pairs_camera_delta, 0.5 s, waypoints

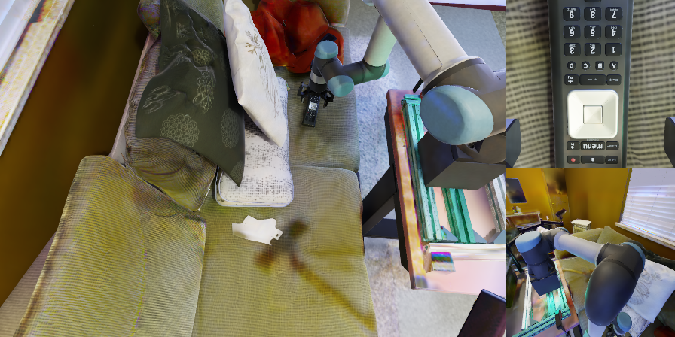R 256 -278 1371, 1 46 89, 97 22 -12, 85. Camera 1154, 0 -45 -89

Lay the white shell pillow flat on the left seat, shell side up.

position x=-64 y=-121 z=-134 rotation rx=+0.5 ry=-2.4 rz=-3.0 grip=+1
